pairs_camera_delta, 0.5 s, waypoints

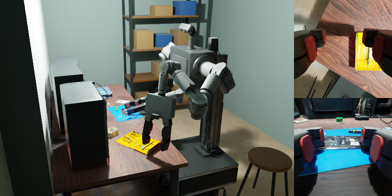R -156 84 2152, -95 29 -12, -22 -33 92, 106. L 47 268 1521, -12 98 14, -75 -19 63, 106. Camera 852, 0 -94 -34

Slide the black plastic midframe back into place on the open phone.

R: position x=+2 y=+2 z=-6 rotation rx=+0.0 ry=-2.2 rz=-0.8 grip=-1 | L: rotation rx=+0.0 ry=-0.1 rz=-0.1
